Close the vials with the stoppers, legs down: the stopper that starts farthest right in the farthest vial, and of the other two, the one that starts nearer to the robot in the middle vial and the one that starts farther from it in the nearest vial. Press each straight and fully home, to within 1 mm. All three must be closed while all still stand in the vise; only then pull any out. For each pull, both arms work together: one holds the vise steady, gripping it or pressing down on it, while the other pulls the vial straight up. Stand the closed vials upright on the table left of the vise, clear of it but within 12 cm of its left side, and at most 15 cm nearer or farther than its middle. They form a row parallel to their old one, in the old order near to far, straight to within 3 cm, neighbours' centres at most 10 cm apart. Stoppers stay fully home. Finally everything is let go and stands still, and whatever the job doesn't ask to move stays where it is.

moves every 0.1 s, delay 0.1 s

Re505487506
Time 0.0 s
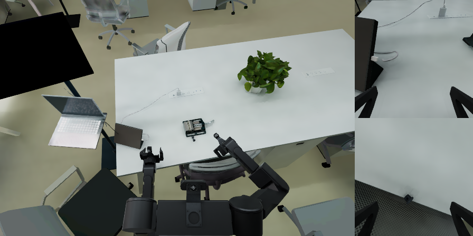C557 R571797380501596529578481559099e626751310 L454795383501536593600497500099e443793262

Re509474513
R504498500500498497500e511465517
R506495502501499497500e510463517
R502497500501498498500e507464517
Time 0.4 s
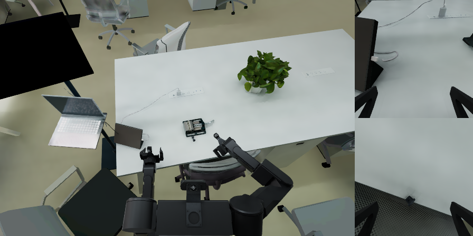C557 R570798381500596528580483558099e628743314 L454795383501536593600497500099e443793262

R500498498501497498500e505464518
R502497499e503460519
R506496502e502457520
R507499501e499456521
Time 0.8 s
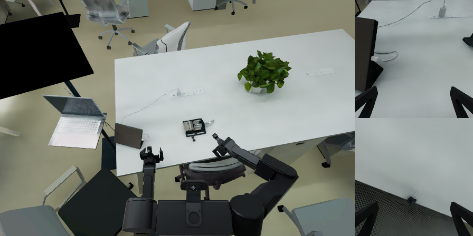C557 R569797380500596529578482560099e629732320 L454795383501536593600497500099e443793262

R506501499e496456522
R506501498e493454523
R506499500e490452524
R508499501e487451524
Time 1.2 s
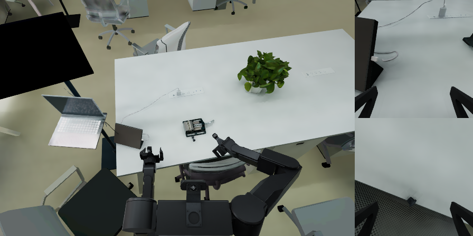C557 R569797380500596529577482561099e628721327 L454795383501536593600497500099e443793262

R507501500e488461520
R505501500
hold
hold
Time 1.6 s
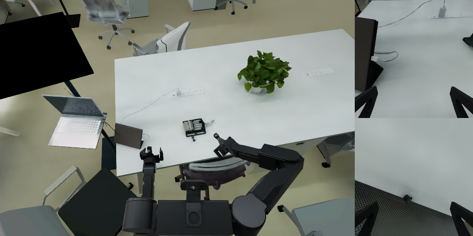C557 R571797380502596529577480560099e626712331 L454795383501536593600497500099e443793262

hold
R502498502
hold
hold
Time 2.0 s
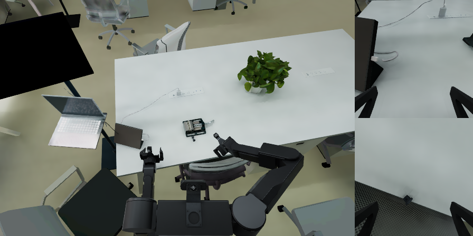C557 R571797381501596529578480560099e625710332 L454795383501536593600497500099e443793262

hold
hold
hold
hold
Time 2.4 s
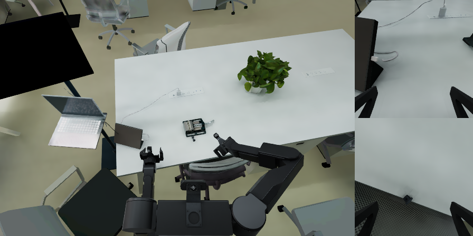C557 R571797381501596529578480560099e625709332 L454795383501536593600497500099e443793263

R501503499497494503460 L511500508500507500460
R503505497494487506460 L522500515500514500460
R514506502495488506460 L525499522501516501460
R525506507497491505479 L522499523502516502460
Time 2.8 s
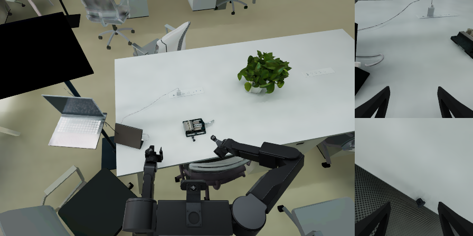C557 R566798378489597523567491573057e625708332 L461795385513536592599496487057e440792266

R524507505496490506495 L525501522501516501460
R520507505496489506500 L523503521501516501476
R521507507498490506500 L523502522502516501495
R521507507499492505500 L519504520501514502500
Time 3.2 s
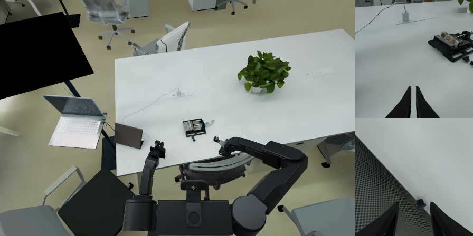C557 R568800376472595512550504587043e627707330 L473794393535532588593498464006e435791277

R521506506499497502500 L511504514500509501500
R518506505499497502500 L509504511500507501500
R514505503500495503500 L510503510501507500500
R515507504500497502500 L509502512501507500500
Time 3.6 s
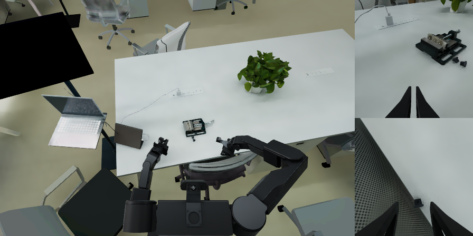C557 R570801377464593507538508592043e627707330 L479794398547531583587499451006e432789285

R513507502499498501500 L506501510500506501500
R512507502499498500500 L503502508500504501500
R509506502 L501502506
R509508501499495504500 L499502503
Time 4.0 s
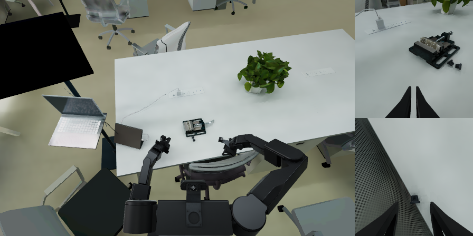C557 R572801377460592505533509594043e627707330 L483794400553530579583499445006e431787290

R508509498498489508500 L498501502
R513511503499496503500 L498500502
R511513504 L498500502
R506512500 L498500502
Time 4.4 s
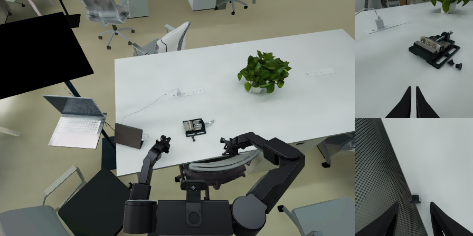C557 R573802377453588499521512597043e625708332 L483794401553530579583499444006e431787290

R505511499 L497500502
R504508499 L498500501
R504506500
R504506500
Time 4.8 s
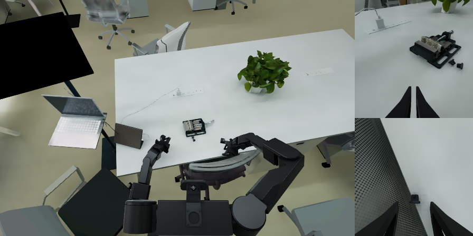C557 R574804377453588499521513597043e625709332 L483794401553530579583500444006e430787291

R504506500
R504506499
R503504500
R502501501
R502500501
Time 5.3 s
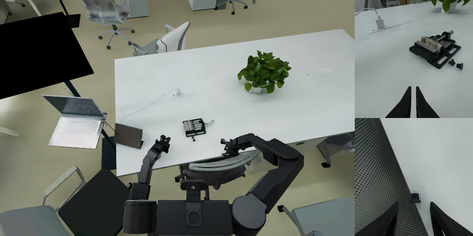C557 R574805377453589499522513597043e625710332 L483794401553530579583500444006e430787291

hold
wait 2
R501506499
R501510499
R501510499
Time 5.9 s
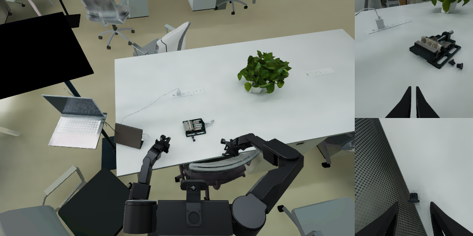C557 R575806377453588499523513597043e625711332 L483794401553530579583500444006e430787291

R498507500
R497506501
R498508499
R499508499
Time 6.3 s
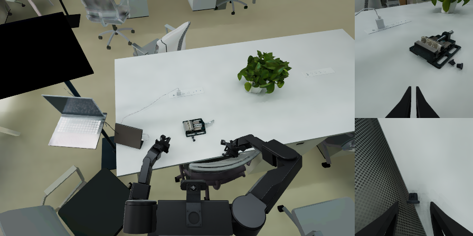C557 R575809376453588499523513597043e624713332 L483794401553530579583500444006e430787291

R499507500
R498507500
R498506500
R498504499
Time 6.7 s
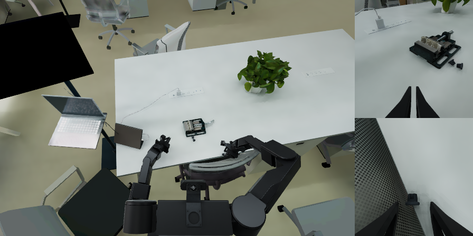C557 R575811376453588500523513597043e624714333 L483794401553530579583500444006e430787291

R498504499
R498504499
R498504499
R498504499
R498504499
R498504499
R498504499
R498504499499499500469
R498504499499499500469
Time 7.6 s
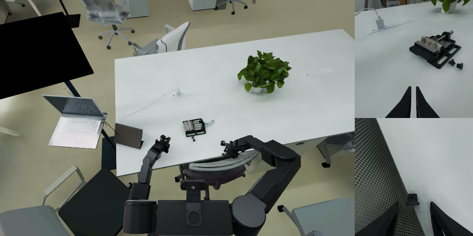C557 R575811377453588500523512597037e624714333 L483794401553530579583500444006e430787291

R497503498499499499481
R497502496
R496501496
R497501496
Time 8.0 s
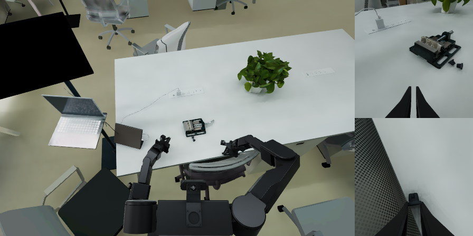C557 R575812378454589500523512597016e623714333 L483794401553530579583500444006e430787291

R497497498500499500507
R497492500
R495486505
R492481511
R494483513
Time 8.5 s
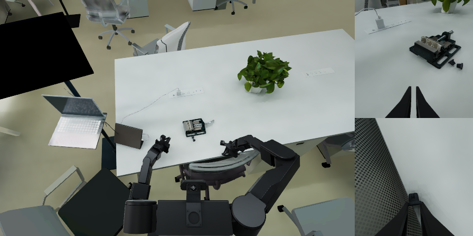C557 R574811377454589498523514596016e623714334 L483794401553530579583500444006e430787291

R498487512
R502492506
R502493506
R503493506
R503493506
R502494505
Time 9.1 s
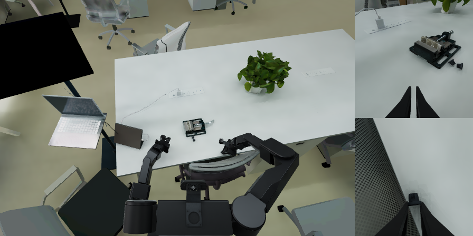C557 R573809379454589498522513597016e622713335 L483794401553530579583500444006e430787291

R502497502
hold
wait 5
R499488503504496500500
R496477505509491499500
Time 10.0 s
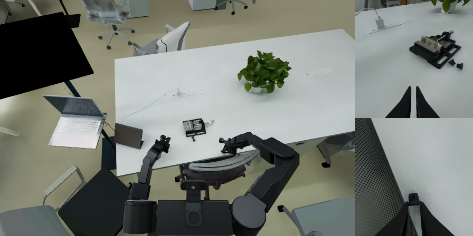C557 R573807380454589500521511597016e622711335 L483794401553530579583500444007e430787291

R486476511512487499500
R475484514513485500500
R469490517513485500500
R465490518513484500500
